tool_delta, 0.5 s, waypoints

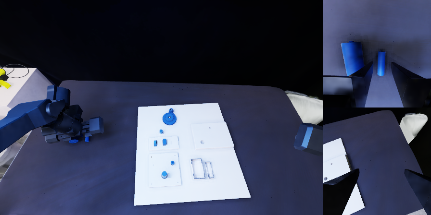R 402 350 115, 19 85 49, 93 0 -36, 85. L -314 521 214, -4 98 17, 98 0 21, 33. Camera 548, -1 84 55, 100 1 0

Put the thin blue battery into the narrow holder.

R500500500500500500501 L498500508500501501467
